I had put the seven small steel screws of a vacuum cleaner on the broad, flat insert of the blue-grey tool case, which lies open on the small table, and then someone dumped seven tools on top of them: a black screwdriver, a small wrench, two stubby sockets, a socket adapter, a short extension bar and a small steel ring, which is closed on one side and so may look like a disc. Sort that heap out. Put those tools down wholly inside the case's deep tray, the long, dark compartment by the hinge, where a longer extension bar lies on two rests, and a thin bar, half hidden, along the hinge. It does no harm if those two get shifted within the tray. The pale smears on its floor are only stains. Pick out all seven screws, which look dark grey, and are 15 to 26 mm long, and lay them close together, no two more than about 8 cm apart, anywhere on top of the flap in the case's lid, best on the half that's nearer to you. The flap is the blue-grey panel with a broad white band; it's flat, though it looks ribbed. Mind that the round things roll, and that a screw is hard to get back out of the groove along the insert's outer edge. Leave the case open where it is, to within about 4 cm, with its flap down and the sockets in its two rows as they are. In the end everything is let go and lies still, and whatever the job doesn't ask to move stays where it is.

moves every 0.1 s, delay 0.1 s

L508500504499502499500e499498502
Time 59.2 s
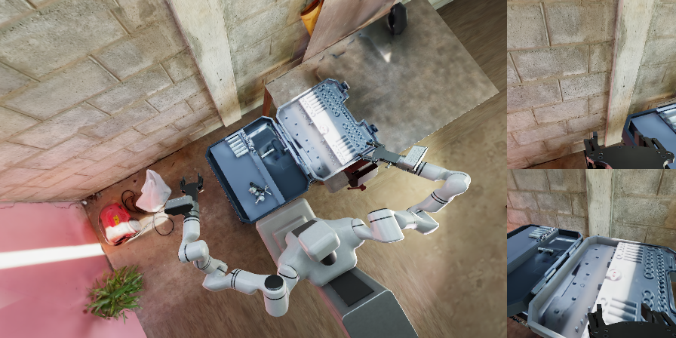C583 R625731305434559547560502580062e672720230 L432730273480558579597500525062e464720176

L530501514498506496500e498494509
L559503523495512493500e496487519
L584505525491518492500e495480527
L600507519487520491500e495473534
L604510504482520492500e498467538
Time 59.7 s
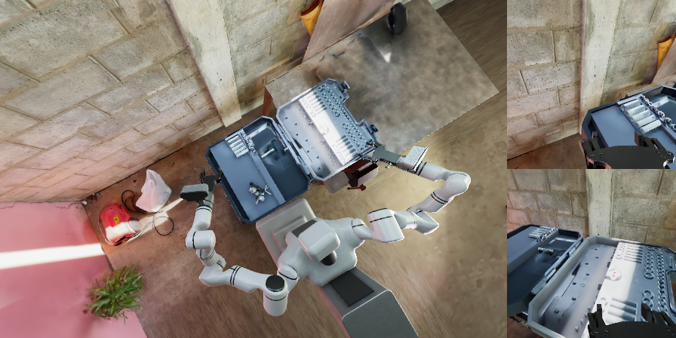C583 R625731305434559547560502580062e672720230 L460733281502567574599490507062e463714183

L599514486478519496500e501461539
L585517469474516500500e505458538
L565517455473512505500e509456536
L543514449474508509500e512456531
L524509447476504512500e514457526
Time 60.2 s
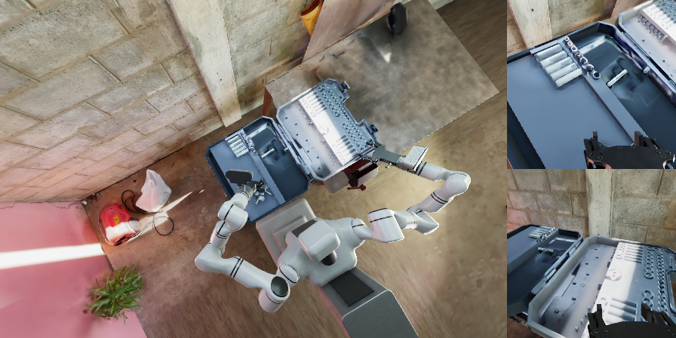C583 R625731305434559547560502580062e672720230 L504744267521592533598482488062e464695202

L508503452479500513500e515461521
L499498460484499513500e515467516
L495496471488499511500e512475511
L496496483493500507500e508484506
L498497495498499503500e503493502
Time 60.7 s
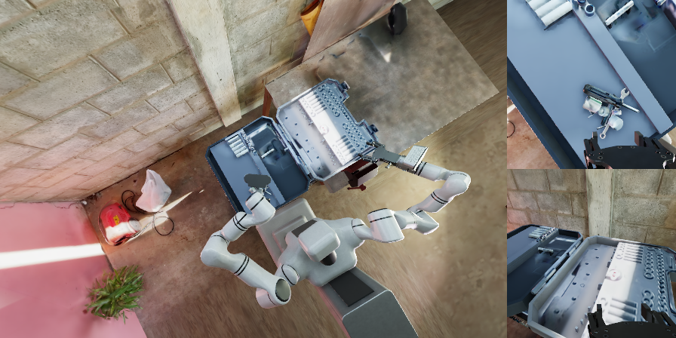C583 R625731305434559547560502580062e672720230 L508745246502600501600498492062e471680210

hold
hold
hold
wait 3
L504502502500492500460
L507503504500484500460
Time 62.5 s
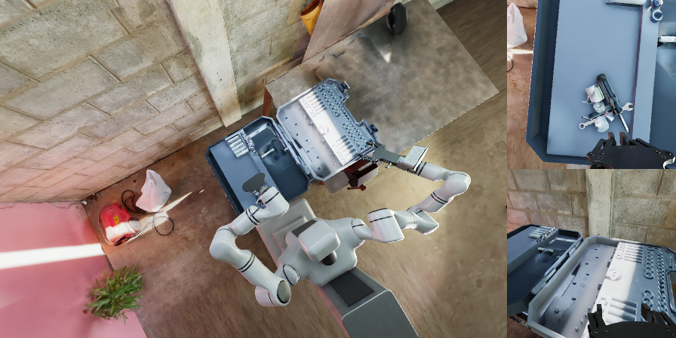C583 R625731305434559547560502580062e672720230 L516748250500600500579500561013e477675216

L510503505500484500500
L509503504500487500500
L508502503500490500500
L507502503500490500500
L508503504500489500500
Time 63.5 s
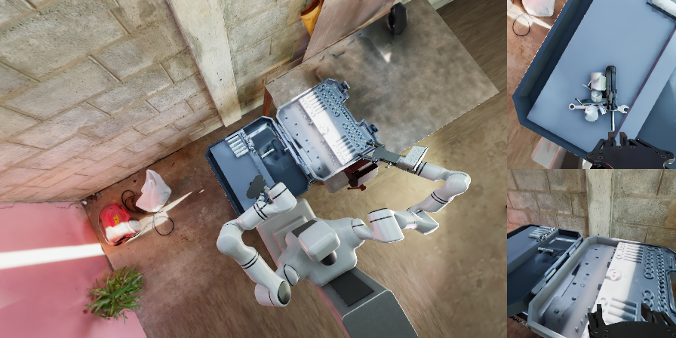C583 R625731305434559547560502580062e672720230 L522750253500600500550500587013e482675220

L495505502
L489510504
L489513503
L494514501
L498516500
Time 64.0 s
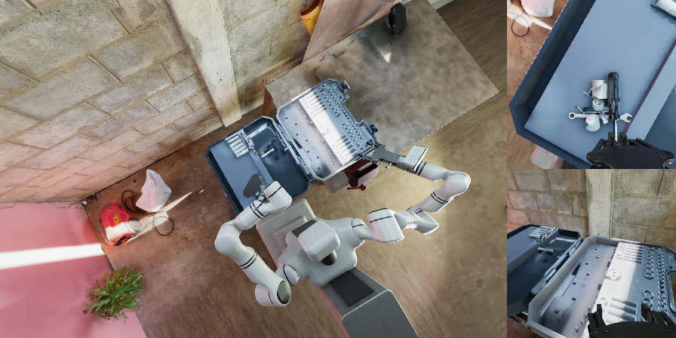C583 R625731305434559547560502580062e672720230 L519754254500600500550500587013e480677219

L500517499
L501510499
L501504499
L502502501
L504503502
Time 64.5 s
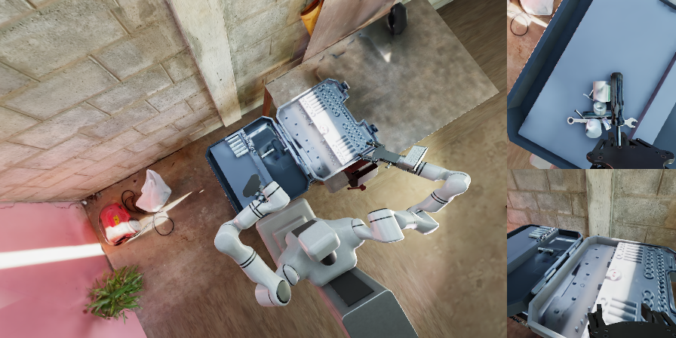C583 R625731305434559547560502580062e672720230 L519759254500600500550500587013e479680219

L503504501
L502505500
L501505500
L501505499
L501504499500500500487
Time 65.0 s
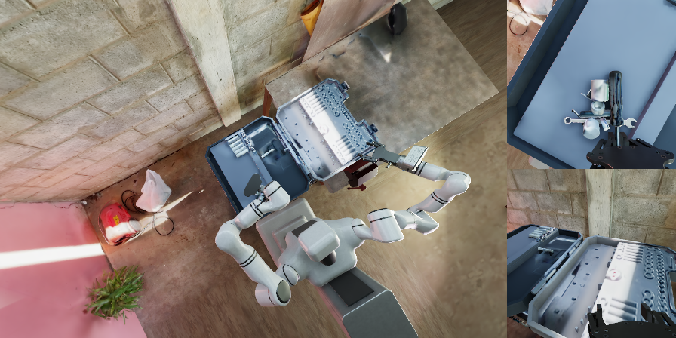C583 R625731305434559547560502580062e672720230 L520760255500600500550500587013e480681220

L500504499500500500487
L500503500
L500502500
L500498500
L500494500
L500476500
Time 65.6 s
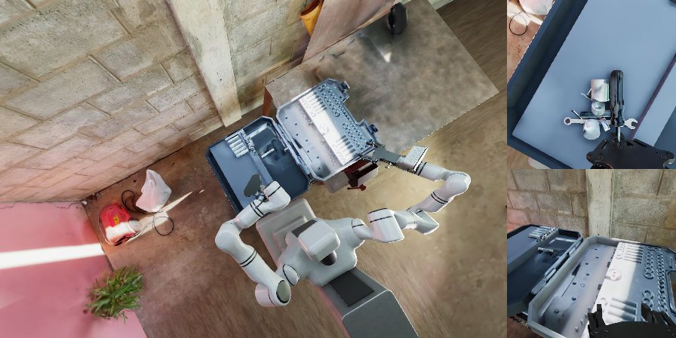C583 R625731305434559547560502580062e672720230 L520761254500600500550500587005e480681220

L501459501
L500472502
L499491502
hold
hold
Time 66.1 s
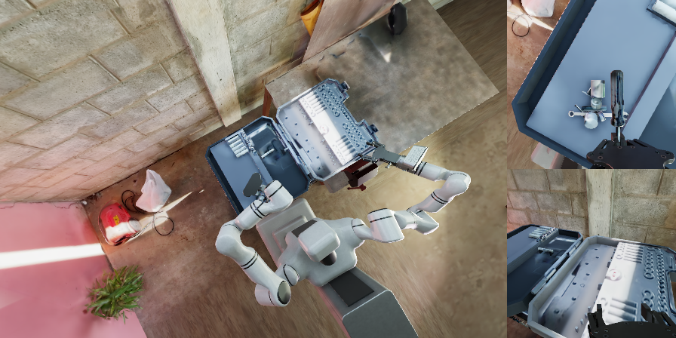C583 R625731305434559547560502580062e672720230 L520750254500600500550500587005e482675220

hold
L514500505500504500496
L528501511500507500496
L533503513500508500496
L532504513500508500496
L534504513500509500496
L532503512500508500496
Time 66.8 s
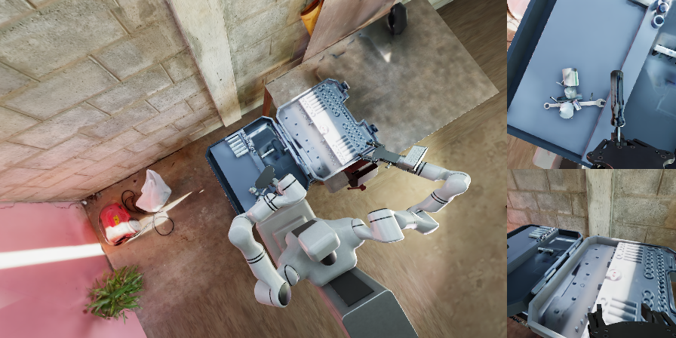C583 R625731305434559547560502580062e672720230 L532751260500600500560500580005e493675226

L532503512500508500496
L533504513500508500496
L533504512500507500496
L531508511500508501496
L532511512500509501496
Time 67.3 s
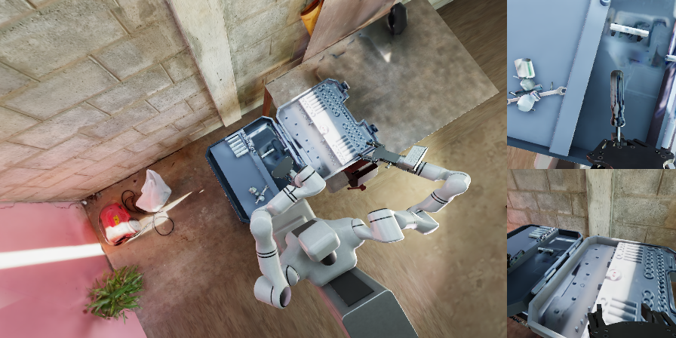C583 R625731305434559547560502580062e672720230 L548752267501600500570499571005e509676232

L529512510500508500496
L519522506500504500496
L510533503
L506533500
L503521499
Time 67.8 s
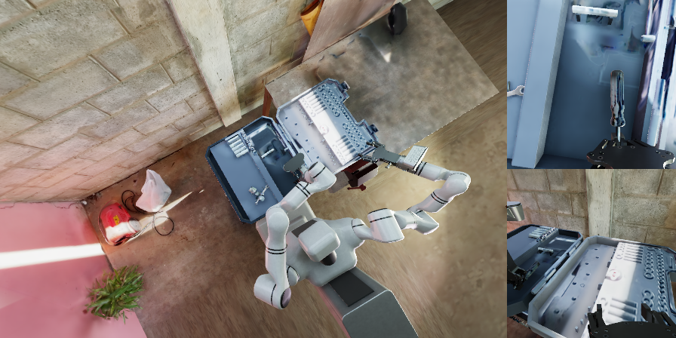C583 R625731305434559547560502580062e672720230 L558762272500600501577499564005e520680234

L501511499
L500506500500500500514
L500503500500500500511
L500502499500500500508
hold
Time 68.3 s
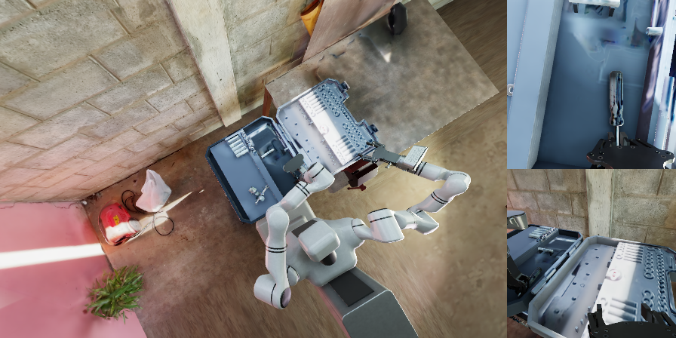C583 R625731305434559547560502580062e672720230 L558766271500600501577499564015e521683234

hold
hold
L499489500
L500476500
L501462501500500500522
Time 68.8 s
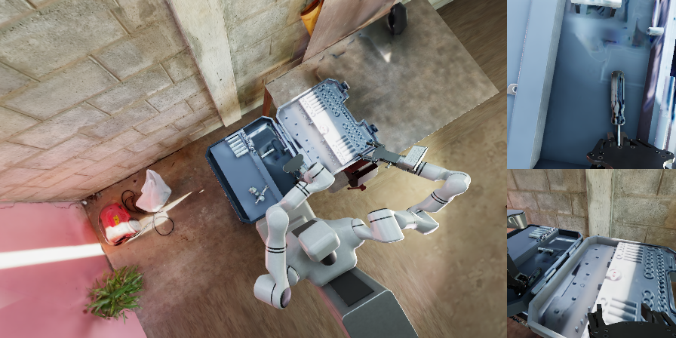C583 R625731305434559547560502580062e672720230 L558764271500600500576500564015e521682234

L501456501500500500522
L501472502501500500513
L501490501
hold
hold
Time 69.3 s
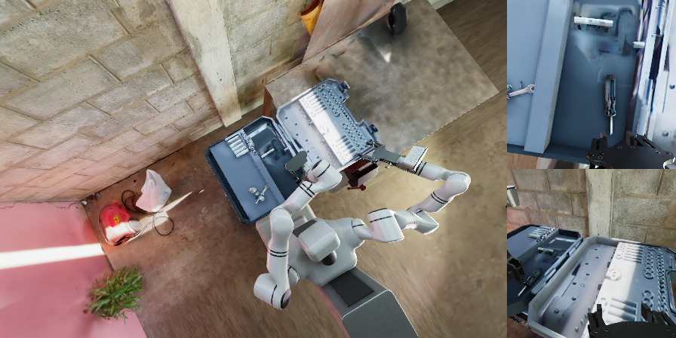C583 R625731305434559547560502580062e672720230 L558752272500600500577500564036e522675233

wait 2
L496498500500499499500e495500500
L482494501499496498500e479499500
L461491502499492497500e458499499
L442490499500488496500e438500493
L426492493501485497500e426502485
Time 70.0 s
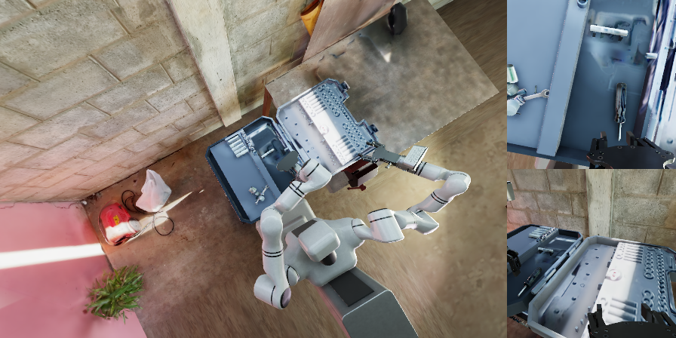C583 R625731305434559547560502580062e672720230 L548749271503600500572498570036e512675231

L416496485501484499500e424505475
L414501477500485502500e431506468
L421505471499486504500e442506465
L437505471499488504500e456505468
L461504480499492502500e473503477
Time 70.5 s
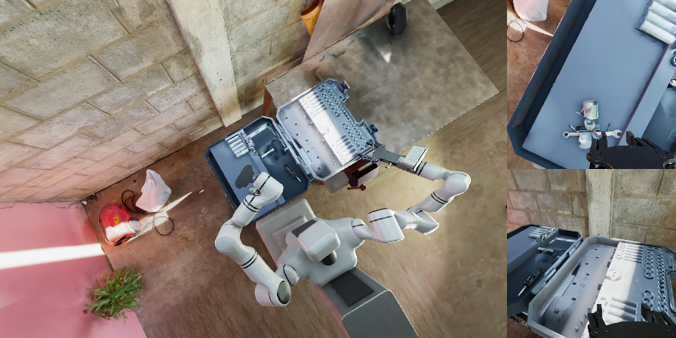C583 R625731305434559547560502580062e672720230 L510749260502600500552499586036e480677219

L483502492500497501500e489501490
L496501499
L500500501
hold
hold
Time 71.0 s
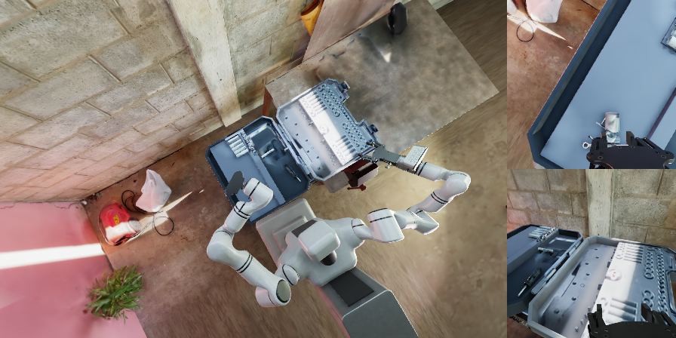C583 R625731305434559547560502580062e672720230 L503750256500600500548500588036e474678214

L494506504
L488512507
L491521503
L498526500
L501518498
L501508499
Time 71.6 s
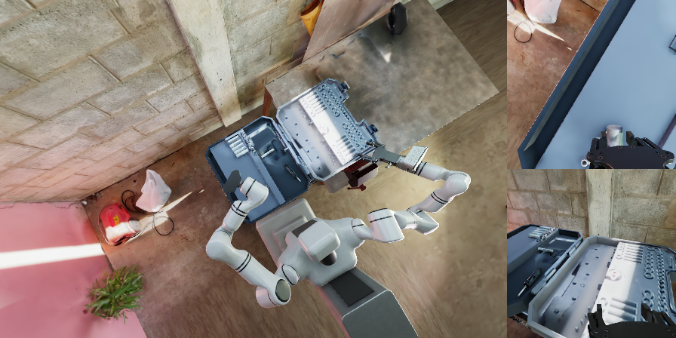C583 R625731305434559547560502580062e672720230 L500757258500600501548500588036e473682214

L500504500500500500464
L500504499499500500464
L500503499499500500475
L500503499499500500475
L500499499500500500475
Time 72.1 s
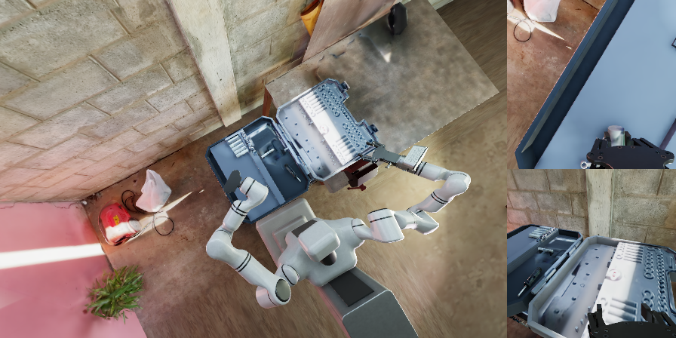C583 R625731305434559547560502580062e672720230 L500758258500600500548499588026e473682214

L500495499
L500476499
L500459500
L500471502
L499491501
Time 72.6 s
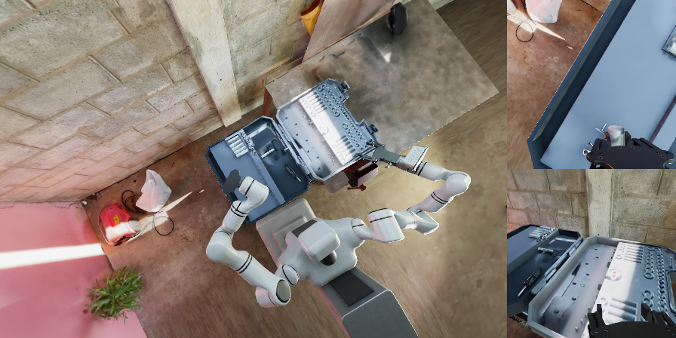C583 R625731305434559547560502580062e672720230 L500749258501600500548500588026e474678214

hold
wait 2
L515501501499503500490
L530502502499506500490
L535502502500507500490
L535502502500507500490
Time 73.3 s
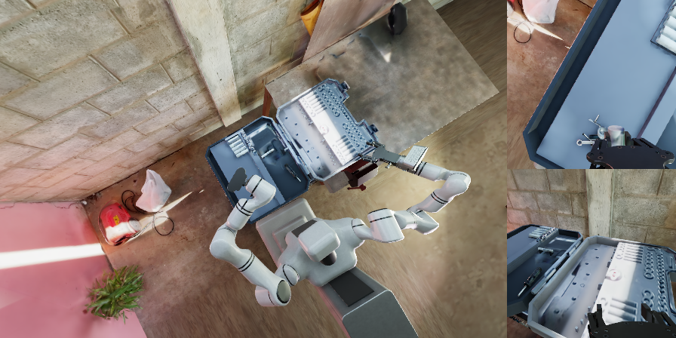C583 R625731305434559547560502580062e672720230 L507748259500600500551500586026e478676217

L537503502500508500490
L535503502500507500490
L534503501500507500490
L536503502500508500490
L535502502500507500490
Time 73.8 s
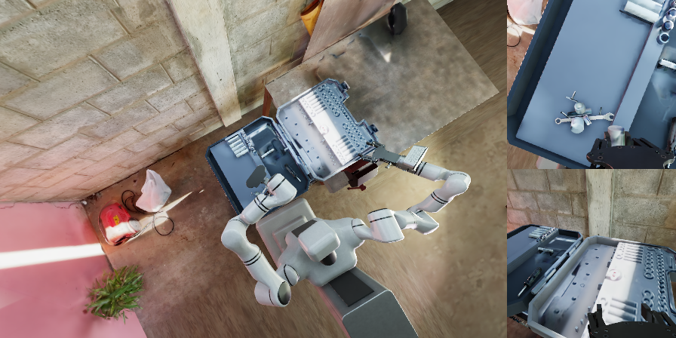C583 R625731305434559547560502580062e672720230 L524749260500600500561500579026e487676224

L535502501500507500490
L536503501500507500490
L534503502500507500490
L533507502500507501490
L534511502500508501490
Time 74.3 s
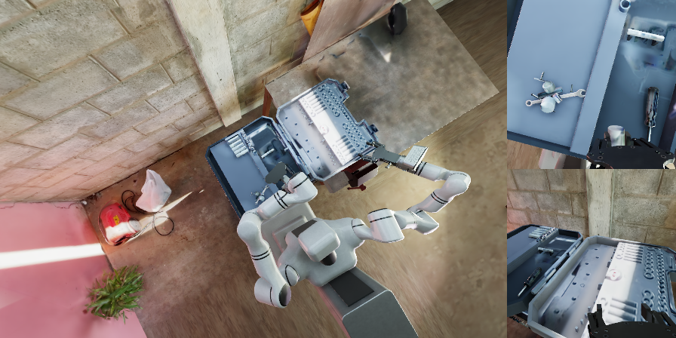C583 R625731305434559547560502580062e672720230 L541750261501600500570499572026e499677230

L532511501499507500490
L520521500499503500490
L510532500
L506533498
L504521498
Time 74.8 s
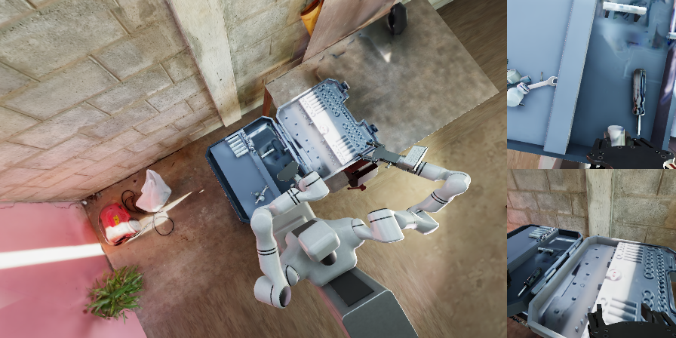C583 R625731305434559547560502580062e672720230 L551760262500600500574500567026e508681233

L502511498
L500505500500501500514
L500502500500501500511
L500502500500500500509
hold
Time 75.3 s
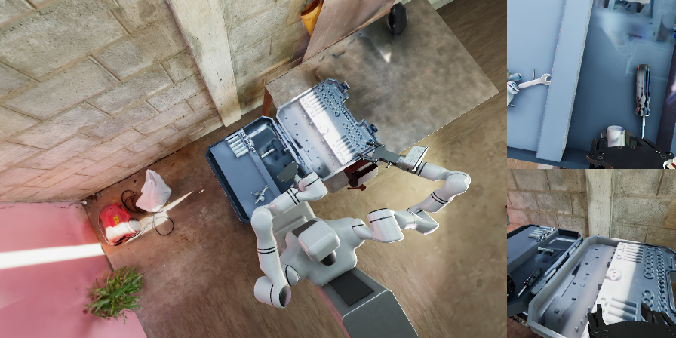C583 R625731305434559547560502580062e672720230 L552764262500600500575500566035e508684233

hold
hold
L500491499
L500482500
L500473501
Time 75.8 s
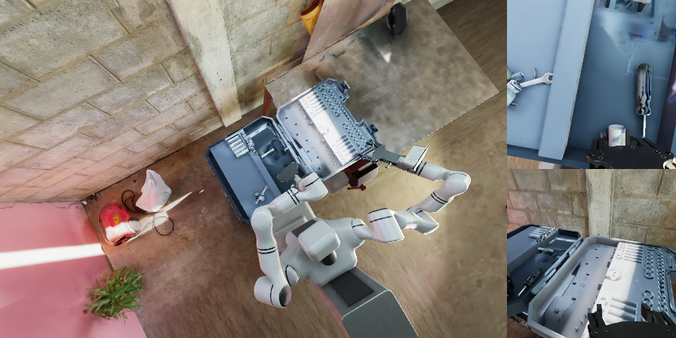C583 R625731305434559547560502580062e672720230 L552762262500600499575500566036e508683233

L500470502
L500477502501500500495
L500485501501500500495
L500492500
L501496501
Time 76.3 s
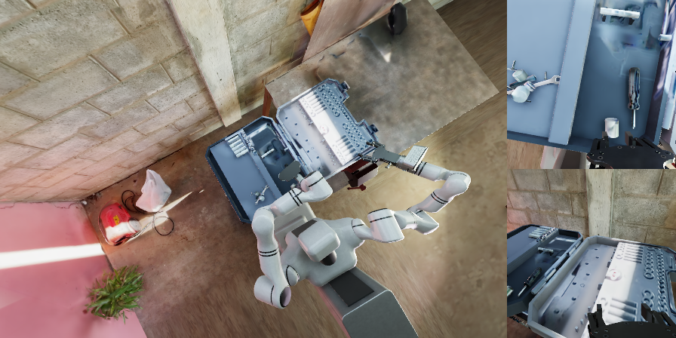C583 R625731305434559547560502580062e672720230 L552752262500600500575500566032e509677232

L501498501
L501498500
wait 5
L491498501500497500500e492499499
L467493502500491498500e469499493
L436491501501484497500e443500484
